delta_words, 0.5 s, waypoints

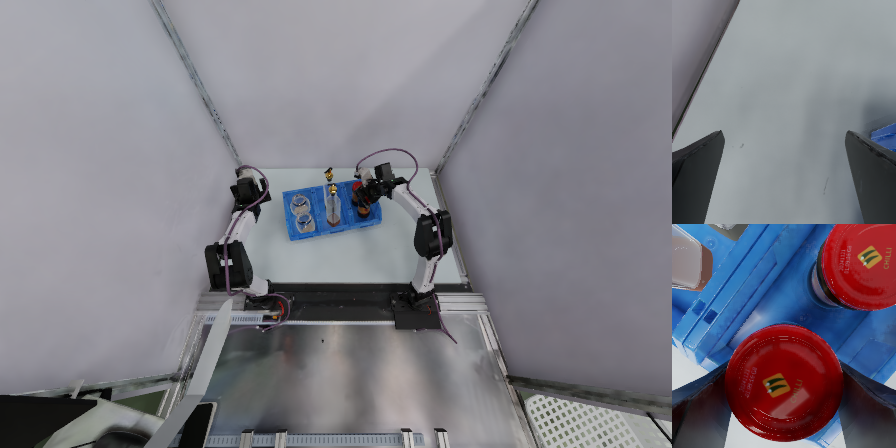R 132 828 633, -52 74 42, 63 0 78, 68. L -373 784 626, -31 46 83, 94 1 35, 87. Camera 977, 0 86 52, 100 0 0

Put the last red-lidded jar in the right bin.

R left 9 down 3 away 16 tipaway 7 ccw 3 tipleft 4 close 41 L right 0 open 1
